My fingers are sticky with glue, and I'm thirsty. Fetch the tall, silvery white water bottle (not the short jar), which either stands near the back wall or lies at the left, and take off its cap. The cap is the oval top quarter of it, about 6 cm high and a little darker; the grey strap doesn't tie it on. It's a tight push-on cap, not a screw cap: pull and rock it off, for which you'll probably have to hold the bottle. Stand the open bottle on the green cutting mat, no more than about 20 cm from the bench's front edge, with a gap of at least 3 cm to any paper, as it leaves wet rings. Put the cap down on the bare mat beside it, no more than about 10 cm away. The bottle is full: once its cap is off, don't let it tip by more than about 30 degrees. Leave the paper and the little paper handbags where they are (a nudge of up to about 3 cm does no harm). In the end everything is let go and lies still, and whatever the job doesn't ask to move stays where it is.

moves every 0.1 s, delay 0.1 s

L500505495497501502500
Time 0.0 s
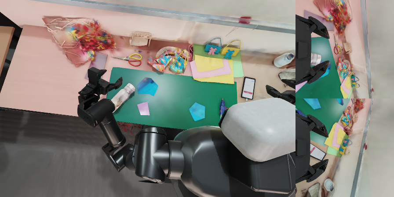C579 R677686311475558577594496533093e636681212 L456688327534558574590501457093e475678215

L500511491494503504500
L500523480488507508500
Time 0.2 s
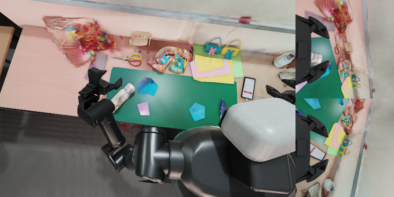C579 R677686311475558577594496533093e636681212 L456690325534561572590501456093e474677214

L500533471483509511500
L499543462477511515500
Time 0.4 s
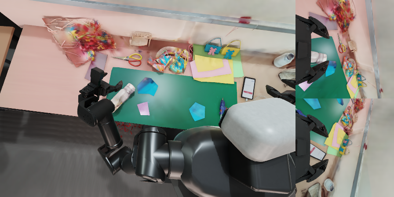C579 R677686311475558577594496533093e636681212 L456695321533569564587503451093e469674211

L500549456474514517500
L502545459476514515500
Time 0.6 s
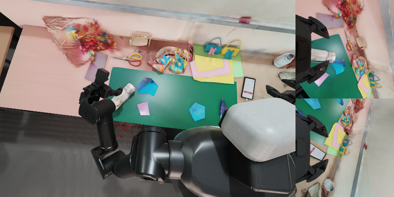C579 R677686311475558577594496533093e636681212 L455704313529583548583504444093e462669208

L501541463478511513500e464468500
L501529474485508510500e473475504
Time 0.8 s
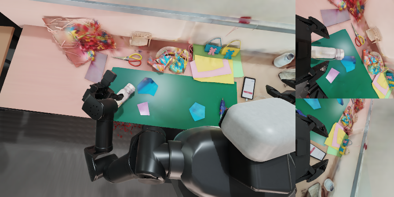C579 R677686311475558577594496533093e636681212 L455713305523592532577503436093e455663207

L501519482490506506500
L501509491495502503500
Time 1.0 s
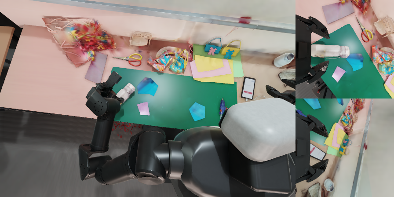C579 R677686311475558577594496533093e636681212 L455718301519596522574501432093e450658207

L499503497
hold
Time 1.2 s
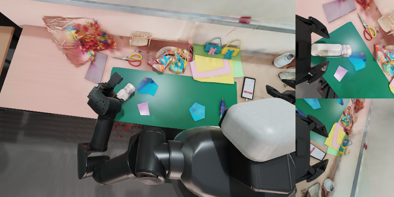C579 R677686311475558577594496533093e636681212 L455719299517597519573500432093e449657208

hold
hold
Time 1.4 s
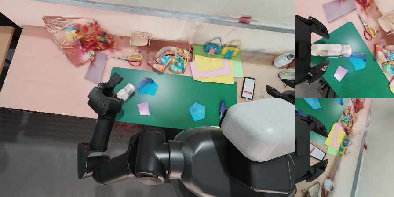C579 R677686311475558577594496533093e636681212 L455719299517597519573500432093e448657208

L500503500497501502500
L500507500495500504500
L500513501492500508500
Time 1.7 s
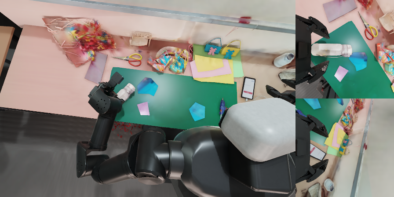C579 R677686311475558577594496533093e636681212 L455720299515597517573500432093e447656210

L501519500489501511500
L502525500489501510500
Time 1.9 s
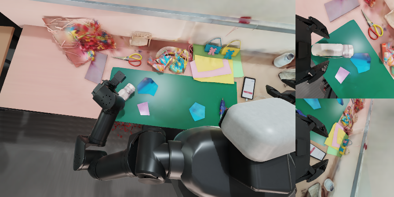C579 R677686311475558577594496533093e636681212 L455723299509599510574501432093e444655216

L501529500491501508500
L501530500495501504500
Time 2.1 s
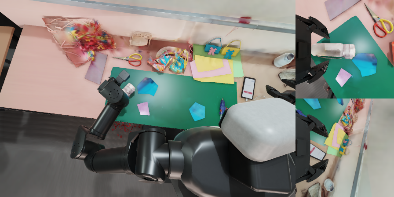C579 R677686311475558577594496533093e636681212 L455729299502600503573501432093e443654224

L501529500
L502526499
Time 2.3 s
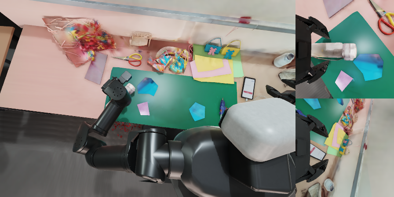C579 R677686311475558577594496533093e636681212 L455734299499600501573501431093e444655226

L502523499
L501516500500499499460e513514497
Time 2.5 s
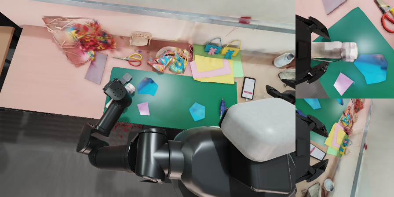C579 R677686311475558577594496533093e636681212 L455739299499600500573501431093e446658226

L501511500500499499460e511512497
L502506500500499499460
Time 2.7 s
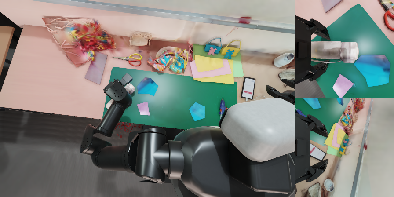C579 R677686311475558577594496533093e636681212 L455742299499600500573501431081e448660225

L501502501500500500460
L501498500500500500460
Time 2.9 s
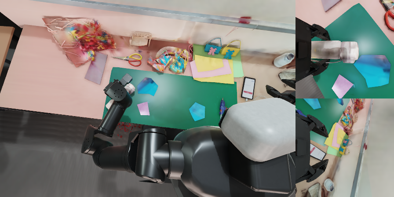C579 R677686311475558577594496533093e636681212 L455743299500600501573501432074e449661225

L501494499500500499460
L502482500502500497490
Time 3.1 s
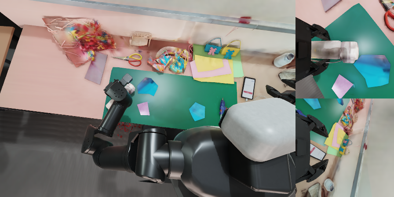C579 R677686311475558577594496533093e636681212 L455742299500600500573500432074e449661224

L502471502506500495490
L502466502509500493490e501498473
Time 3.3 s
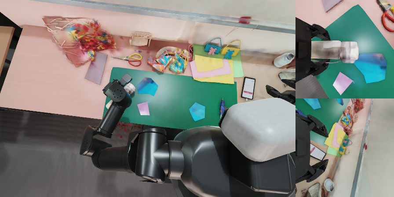C579 R677686311475558577594496533093e636681212 L456738298503600502573499432074e448660222

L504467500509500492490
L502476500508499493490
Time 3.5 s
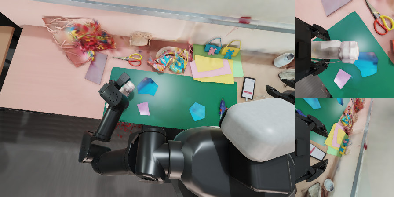C579 R677686311475558577594496533093e636681212 L457732299508599508572500431073e448659217

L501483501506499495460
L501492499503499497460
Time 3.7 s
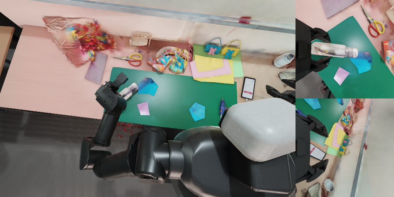C579 R677686311475558577594496533093e636681212 L457727299513598514573500431052e449660213

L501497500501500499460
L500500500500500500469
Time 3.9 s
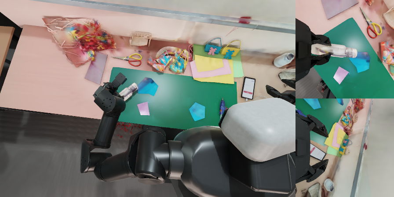C579 R677686311475558577594496533093e636681212 L457726299514598515573500432025e450660211

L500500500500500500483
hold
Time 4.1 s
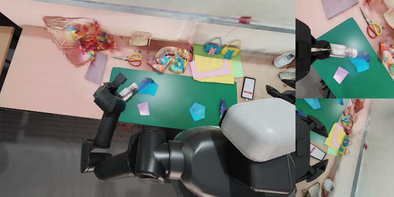C579 R677686311475558577594496533093e636681212 L457726299514598515573500432001e450660211

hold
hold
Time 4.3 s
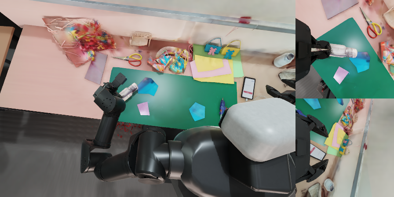C579 R677686311475558577594496533093e636681212 L457726299514598515573500432000e450660211

L502498502498503502540
L504497503496505505540
L505495506494509508540
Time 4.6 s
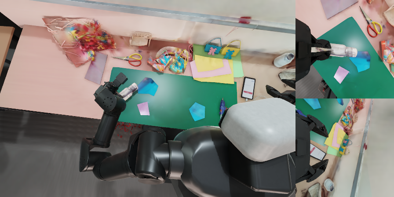C579 R677686311475558577594496533093e636681212 L457725299512598513572500430017e448658213

L509493507491512509540
L506494507493510508540
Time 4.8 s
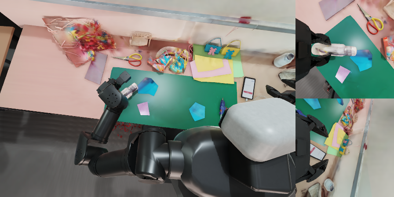C579 R677686311475558577594496533093e636681212 L459724300507599507567500425044e444655219

L503496506495507507540
L502499502497503504529e492487519
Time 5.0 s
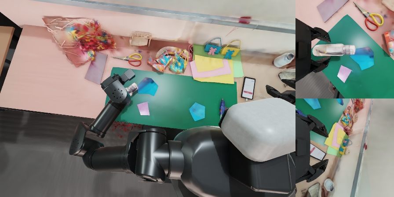C579 R677686311475558577594496533093e636681212 L460723301502600502562500421070e441651227

L500499502499502501517e495492509
L500499501500501500507
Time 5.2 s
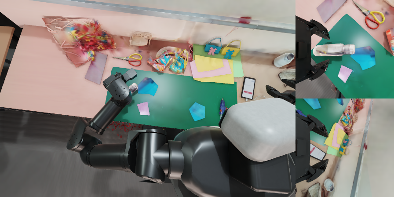C579 R677686311475558577594496533093e636681212 L460723302500600500560500420089e440649230

hold
hold
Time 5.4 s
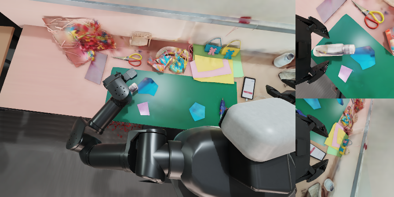C579 R677686311475558577594496533093e636681212 L460723302500600500560500420093e440649230

hold
L499503499498499503500
L498505498496498505500
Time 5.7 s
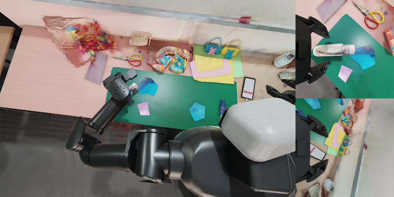C579 R677686311475558577594496533093e636681212 L460723302499600500560500420093e440649231

L498511498494498507500
L497516498493498509500
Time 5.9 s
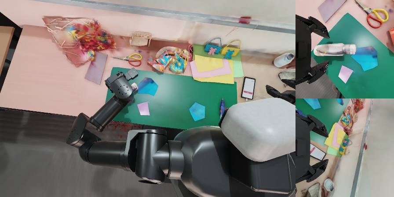C579 R677686311475558577594496533093e636681212 L460724301495600497562500421093e440648235

L498522497493499509500
L497526497494499508500
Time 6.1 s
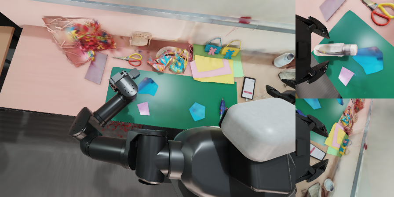C579 R677686311475558577594496533093e636681212 L459728301489599492563501422093e441648241

L500528497496499504500
L501528499e510513503
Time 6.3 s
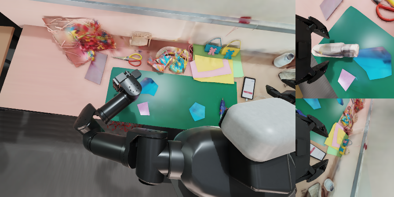C579 R677686311475558577594496533093e636681212 L458733300484598488563501423093e443650244

L501523500e508511499
L501519499
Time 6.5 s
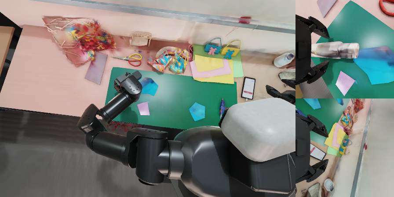C579 R677686311475558577594496533093e636681212 L458739300483598487563501423093e445653244

L501514499499499500460
L501510498499499499460
